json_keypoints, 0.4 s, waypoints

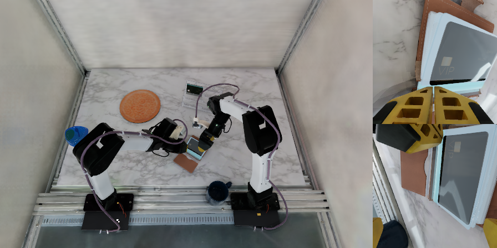R 235 -101 62, -47 43 -77, 69 -36 -62, 92. L 239 -13 14, 11 -64 -76, -36 -74 57, 0. Camera -173 -10 954, 51 -1 -86, -1 -100 1
{"right": {"points": [291.0, -152.1, 154.4, 196.0, -80.3, 96.6, 273.6, -120.7, 27.0]}, "left": {"points": [226.1, 63.5, 105.9, 235.2, -20.5, 20.1, 242.5, -5.7, 8.7]}}

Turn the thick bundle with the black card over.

{"right": {"points": [289.0, -150.8, 154.4, 193.5, -78.7, 97.3, 271.1, -119.3, 26.9]}, "left": {"points": [227.6, 63.4, 102.0, 238.0, -18.2, 14.1, 245.1, -3.1, 3.1]}}
